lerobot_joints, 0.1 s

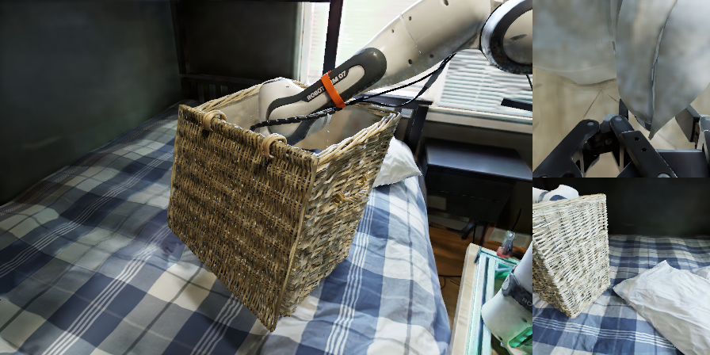R joints 1 22 5 -108 7 123 12, 583 91 212, -15 14 -98, 19 98 11, 45. Camera 229 665 734, 49 -70 -52, -82 -58 1
{"j1.pos": 0.7, "j2.pos": 22.4, "j3.pos": 5.4, "j4.pos": -108.3, "j5.pos": 6.6, "j6.pos": 122.7, "j7.pos": 11.8, "grip.pos": 53}

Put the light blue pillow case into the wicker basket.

{"j1.pos": 0.6, "j2.pos": 21.3, "j3.pos": 5.7, "j4.pos": -107.4, "j5.pos": 7.0, "j6.pos": 120.5, "j7.pos": 11.9, "grip.pos": 93}
